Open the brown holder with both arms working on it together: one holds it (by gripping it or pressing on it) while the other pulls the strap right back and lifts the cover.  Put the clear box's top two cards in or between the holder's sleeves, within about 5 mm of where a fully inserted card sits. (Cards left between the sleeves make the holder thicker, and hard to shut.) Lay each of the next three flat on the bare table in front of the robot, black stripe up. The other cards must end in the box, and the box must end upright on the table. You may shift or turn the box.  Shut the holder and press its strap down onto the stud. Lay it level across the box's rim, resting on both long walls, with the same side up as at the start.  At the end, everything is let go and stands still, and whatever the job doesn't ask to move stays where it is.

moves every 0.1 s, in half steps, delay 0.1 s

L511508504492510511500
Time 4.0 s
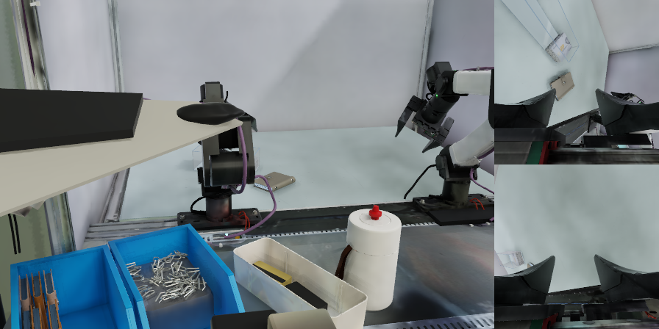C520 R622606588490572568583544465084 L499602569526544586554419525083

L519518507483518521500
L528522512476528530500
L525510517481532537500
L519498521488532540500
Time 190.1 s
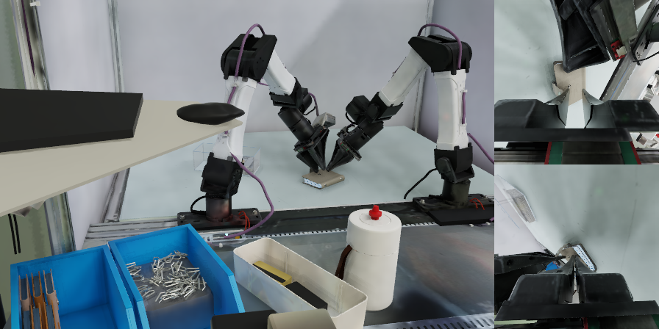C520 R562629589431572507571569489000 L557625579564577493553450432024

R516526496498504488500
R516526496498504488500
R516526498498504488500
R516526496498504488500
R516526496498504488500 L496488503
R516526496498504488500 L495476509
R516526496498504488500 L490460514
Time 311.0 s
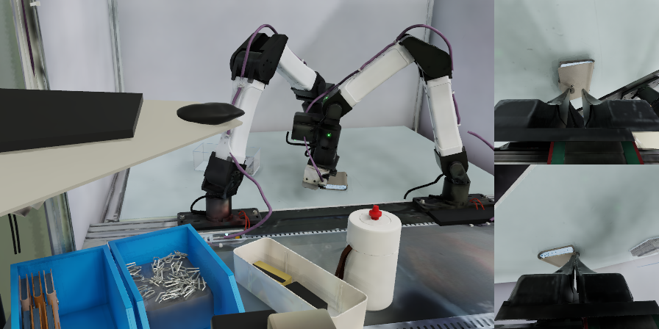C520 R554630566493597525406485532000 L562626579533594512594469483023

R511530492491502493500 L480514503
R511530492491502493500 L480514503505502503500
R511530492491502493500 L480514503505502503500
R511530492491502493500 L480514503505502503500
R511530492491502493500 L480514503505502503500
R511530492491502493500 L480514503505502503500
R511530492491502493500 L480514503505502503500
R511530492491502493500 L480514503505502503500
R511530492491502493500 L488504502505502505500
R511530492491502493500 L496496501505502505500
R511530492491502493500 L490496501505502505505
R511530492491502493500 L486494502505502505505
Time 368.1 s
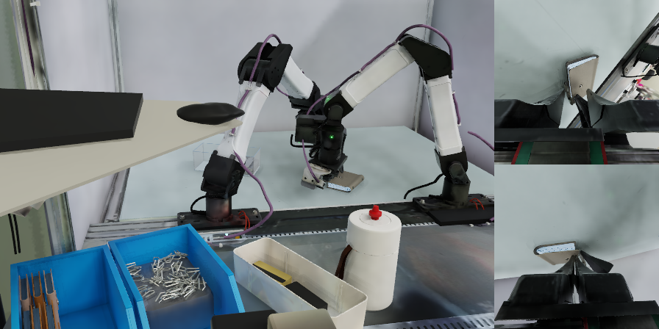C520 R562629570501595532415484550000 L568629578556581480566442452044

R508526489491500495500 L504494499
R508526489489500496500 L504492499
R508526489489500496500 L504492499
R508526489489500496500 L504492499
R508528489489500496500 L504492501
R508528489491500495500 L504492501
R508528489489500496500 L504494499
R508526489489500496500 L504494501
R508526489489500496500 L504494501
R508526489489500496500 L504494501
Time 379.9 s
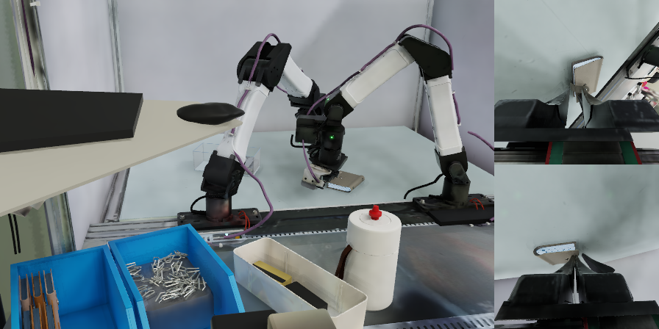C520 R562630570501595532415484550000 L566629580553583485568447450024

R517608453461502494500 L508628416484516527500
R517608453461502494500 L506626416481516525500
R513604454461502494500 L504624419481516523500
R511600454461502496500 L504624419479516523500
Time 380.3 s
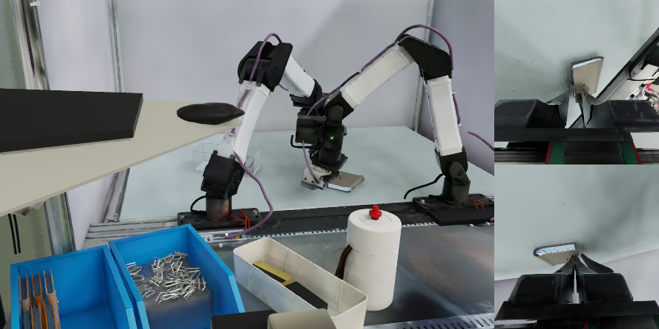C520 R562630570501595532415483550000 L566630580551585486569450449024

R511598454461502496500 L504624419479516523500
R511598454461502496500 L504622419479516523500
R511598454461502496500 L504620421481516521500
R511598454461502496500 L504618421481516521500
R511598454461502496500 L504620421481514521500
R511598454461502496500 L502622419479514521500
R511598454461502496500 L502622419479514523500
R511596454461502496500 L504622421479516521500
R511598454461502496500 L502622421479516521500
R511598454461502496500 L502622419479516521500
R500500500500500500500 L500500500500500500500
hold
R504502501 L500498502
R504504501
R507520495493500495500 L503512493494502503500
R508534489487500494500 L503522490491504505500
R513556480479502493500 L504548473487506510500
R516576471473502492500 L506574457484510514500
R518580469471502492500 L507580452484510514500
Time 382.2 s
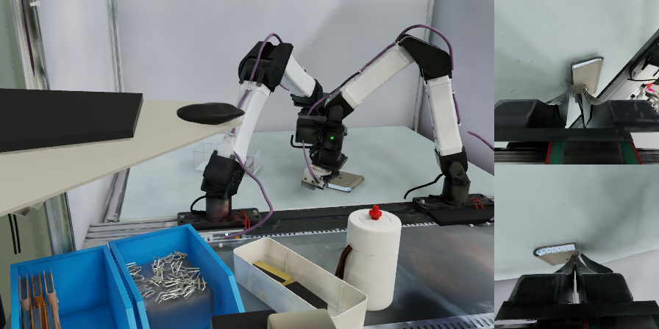C520 R562630570500595532415483551000 L566630580550585486570450448024

R522600458462502489500 L507604436481514519500
R529622449456504488500 L504628419479516523500
R529620449456504488500 L504626421479516523500
R521612450456504492500 L504626421479516521500
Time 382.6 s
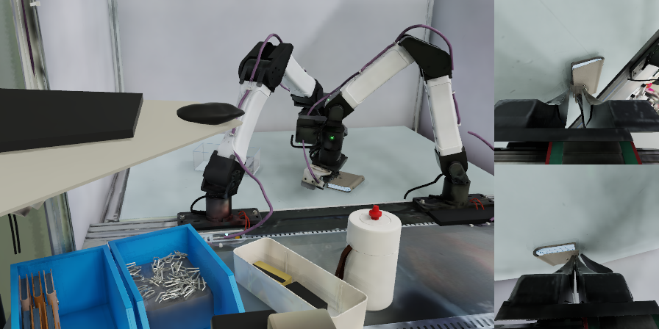C520 R562630570500595532415483551000 L567630580550585486570450448024

R523612450456504492500 L505624422479516521500
R521612450456504492500 L505620422481516521500
R523612450456504492500 L505618422481516521500
R523614448456504492500 L504622421481516521500
R523614448456504492500 L504624421481516521500
R523614448456504492500 L504624421479516521500
R523614448456504492500 L504622421479516521500
R523614448456504492500 L504622421481516521500
R523614448456504492500 L504622421481516521500
R523614448456504492500 L504622421481516521500
R523614448456504492500 L504622421481516521500
R523614448456504492500 L504622421481516521500
R523614448456504492500 L504622421481516521500
R523614448456504492500 L504622421481516521500
R523614448456504492500 L504622421479516521500
R523614448456504492500 L504622421479516521500
R523614448456504492500 L504622421481516521500
R500500500500500500500 L500500500500500500500
hold
R504506497 L500502502
R508512497 L500504500
R507502495 L501516494494502503500
R507492493 L502528488490502503500
R514484486499502496500 L502526488490502503500
R519476481 L502526488490502503500
R529474476501504496500 L502526488490502503500
R539472476503504495500 L502526488490502503500
R533474479 L502526488490502503500
R527474490 L502526488490502503500
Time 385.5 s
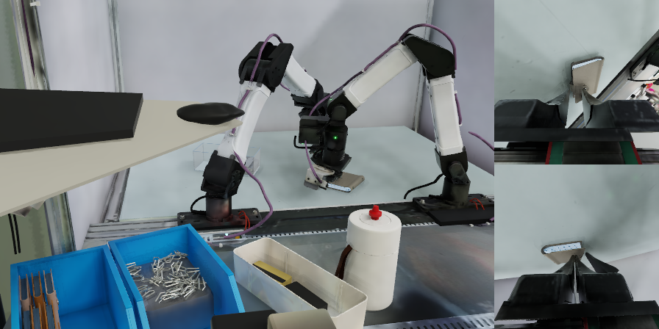C520 R565630568502595531416485553000 L567630580550585486570450448024

R522476501506502499500 L502526488490502503500
R523478507506502499500 L502526488490502503500
R519478505506502499500 L502526488490502503500
R514480510506500499500 L502526488490502503500
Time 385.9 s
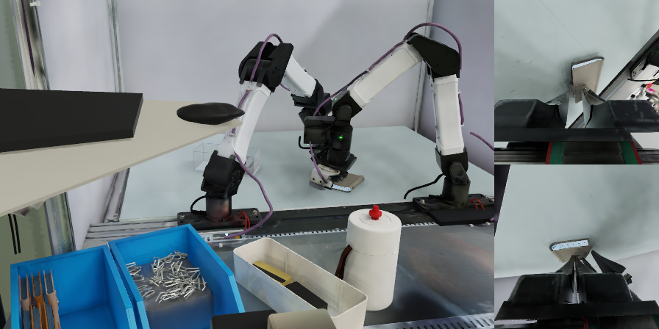C520 R568629567503595531417485553000 L567630580550585486570450448024

R512480514506500501500 L502526488490502503500
R513482516506500499500 L502526488490502503500
R508482515506498501500 L502526488492502503500
R502482512506498501500 L502526488492504503500
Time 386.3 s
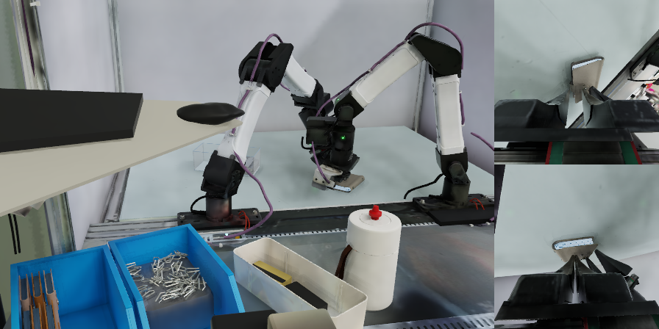C520 R571630567505595531417486555000 L567630580550585486570450448024

R501482510506496501500 L502526488490504503500
R499482510506496501500 L502526488490502503500
R499480508506496501500 L502526488492502503500
R497480508506496501500 L502526488492504503500
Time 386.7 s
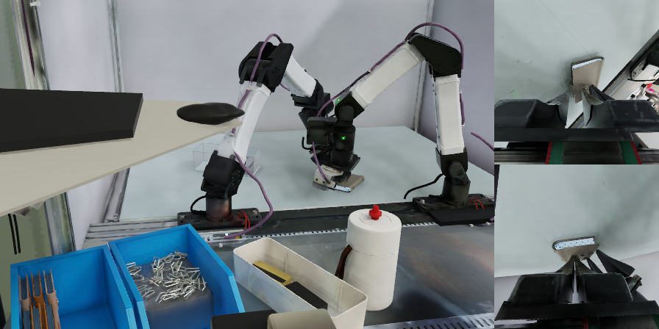C520 R571630568505595531418486555000 L567630580550585486570450448024

R497478508506496501500 L502526488492502503500
R497478508506496501500 L502526488492502503500
R497480508506496501500 L503526490492502503500
R497484507 L503526490492502503500
R499492504 L503526490492502503500
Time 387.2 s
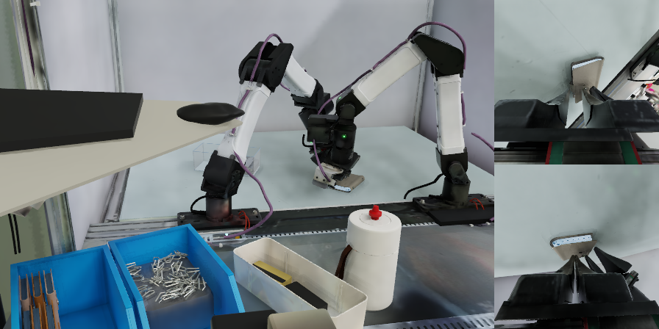C520 R571628568503594533417484554000 L567630580550585486570450448024

L503526490492502503500
L502526488492502503500
L502526488492502503500
L503526490492502503500
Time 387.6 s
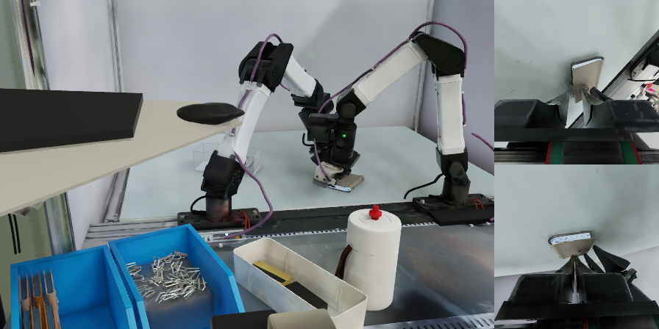C520 R571628569503594534417483553000 L567630580550585486570450448024

R502492498 L503526490492502503500
R504484499 L503526490492502503500
R501484504 L503526490492502503500
R495486509 L503526490492502503500
R492492511 L503526490492502503500
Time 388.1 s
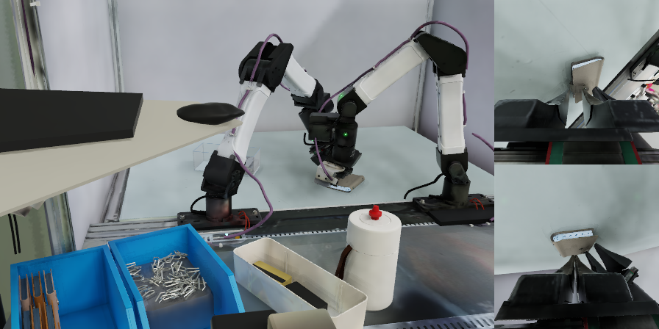C520 R572627569504594534417485553000 L567630580550585486570450448024

R490496512 L503526490492502503500
R491496507 L502526488492502503500
R491498505 L503526490492502503500
R490498503 L503526490492502503500
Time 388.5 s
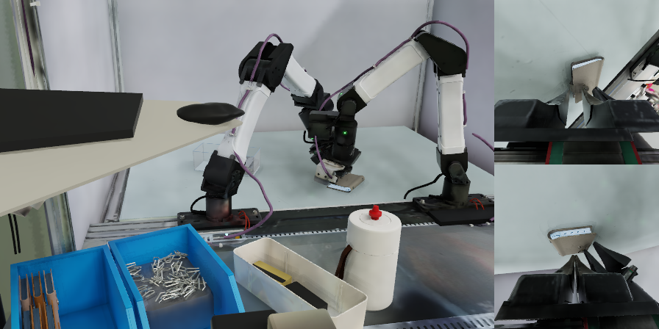C520 R572626570504594534417484553000 L567630580550585486570450448024

R492498503 L503526490492502503500
R492500503 L503526490492502503500
R494500503 L503526490492502503500
R496502503 L502526488492502503500
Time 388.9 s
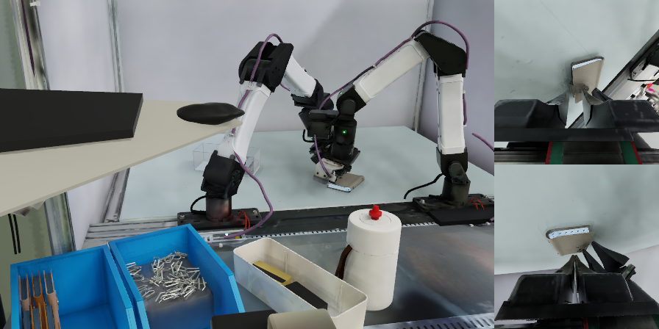C520 R571625570503594534417484553000 L567630580550585486570450448024

R498504500 L502526488492502503500
R498504500 L503526490492502503500
R500504498 L503526490492502503500
R500504498 L502526488492502503500
R500504498 L503526490492502503500
R500504498 L502526488492502503500
R500504498 L503526490492502503500
L502526488492502503500
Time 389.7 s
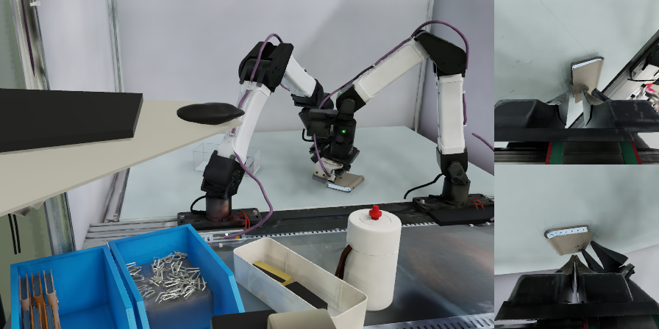C520 R571625571503594534417483553000 L567630580550585486570450448024

L503526490492502503500
L503526490492502503500
L503526490492502503500
R496504501 L503526490492502503500
R494506503 L503526490492502503500
R494510501 L503526490492502503500
R494514501 L503526490492502503500
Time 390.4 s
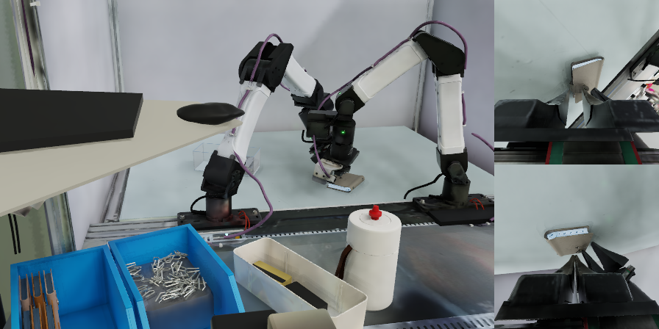C520 R571626571504594534417484553000 L567630580550585486570450448024

R496512501 L503526490492502503500
R496514501 L503526490492502503500
R500516500 L502526488492502503500
R500518500 L503526490492502503500
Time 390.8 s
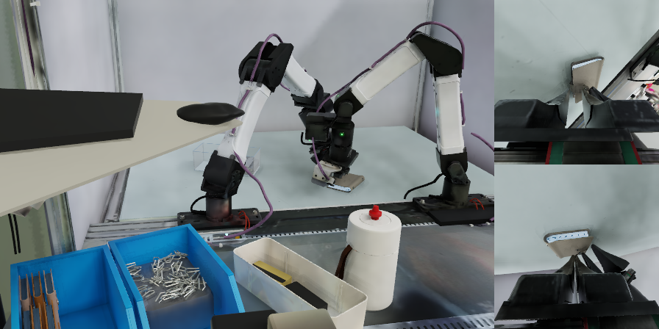C520 R570627571505594534417485553000 L567630580550585486570450448024

R500518500 L502526488492502503500
R500516500 L503526490492502503500
R500516500 L503526490492502503500
R498514500 L503526490492502503500
R498514500 L503526490492502503500
R498508500 L503526490492502503500
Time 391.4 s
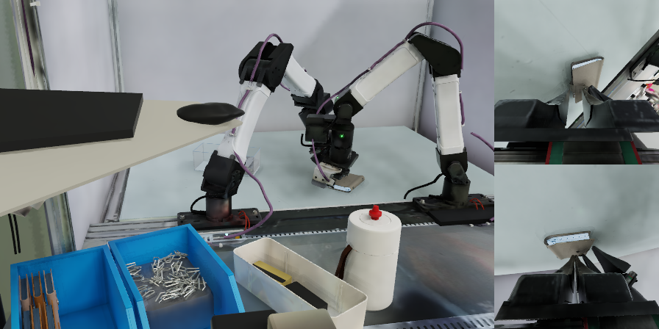C520 R570629571505594534417485553000 L567630580550585486570450448024

L503526490492502503500
L502526488492502503500
L503526490492502503500
L503526490492502503500
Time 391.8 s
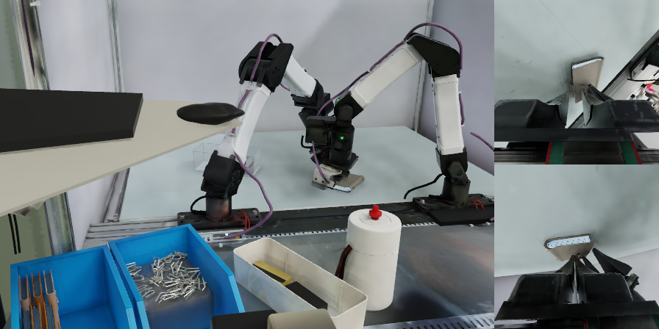C520 R570630571504594534417485553000 L567630580550585486570450448024

L503526490492502503500
L502526488492502503500
L503526490492502503500
R500490498501500510500 L502526488492502503500
R501482496505498519500 L502528488492502503500
R502470498505498518500 L502528488492502503500
R502458498504500514500 L500528488492502503500
R498464498 L500528488492502503500
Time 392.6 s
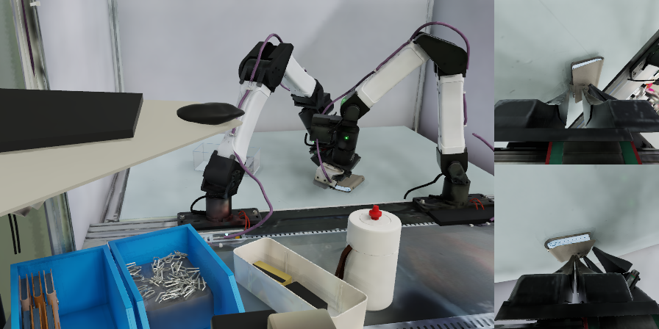C520 R570629571497594535418478553000 L567630580550585486570450449024

R498476500 L500528488492502503500
R495476505 L501528490492502503500
R495480505 L501528490492502503505
R493482505 L501530490492502503505
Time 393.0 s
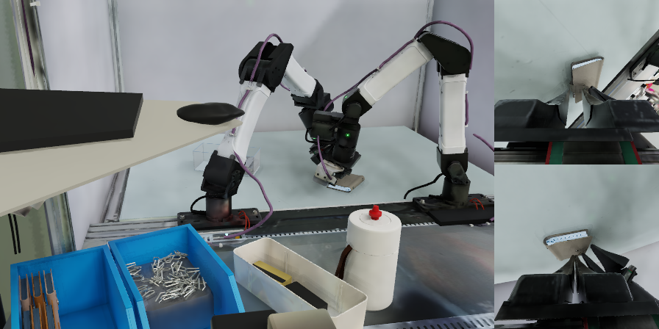C520 R570628570496594535418477552000 L567630580550585486570450449024

R493486505 L501530490492502503500
R491490505 L501528490492504503500
R493496505 L501528490492504503500
R493502505 L501528490492502503500
R493500505 L501528490492502503500
R493500505 L501528490492502503500
R493500505 L501528490492504503500
R493500505 L501528490492502503500
R493500505 L501528490492502503500
R493500505 L501528490492502503500
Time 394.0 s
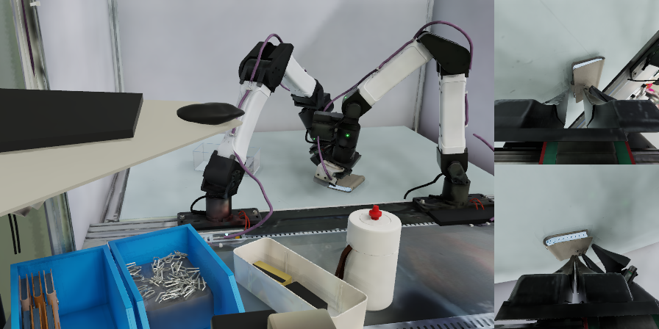C520 R570628570497594535418478552000 L567630580550586486570451449027

R493498505 L501528490492504503500
R493494505 L501528490492504503500
R493494505 L501528490492502503500
R493494505 L501528490492502503500
R493494505 L501528490492502503500
R493494505 L501528490492504503500
R493494505 L501528490492504503500
R493494505 L501528490492502503500
R498488500 L501528490492502503500
R501484496 L501528490492502503500
R501472496 L501528490492504503500
R502464498 L501528490492504503500
R502462498 L500528488492504503500
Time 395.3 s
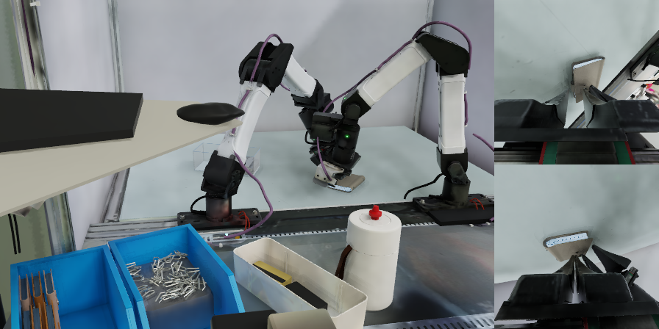C520 R570629570497594535418478553000 L567630580550586486570451449028

R500464498 L501528490492502503500
R498470500 L501528490492502503500
R494474503 L501528490492502503500
R493478505 L501528490492504503500
